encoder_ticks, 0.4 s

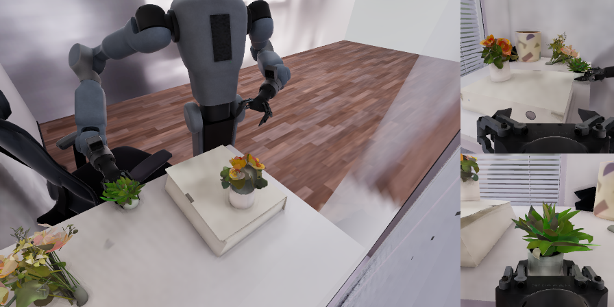R joints -115 45 51 97 46 23 -25, 344 -432 16, 91 29 -28, 31 -95 0, 50. L joints 111 -62 -38 -142 -12 13 40, 253 31 143, 52 -80 -32, -84 -54 0, 103. Camera 903 -339 592, -71 33 -63, 42 91 0
735,2564,2629,3153,2576,2304,1761,50,3306,1347,1620,435,1916,2196,2505,103

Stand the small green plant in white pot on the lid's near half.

726,2564,2636,3164,2578,2301,1765,8,3306,1347,1620,435,1916,2196,2505,103
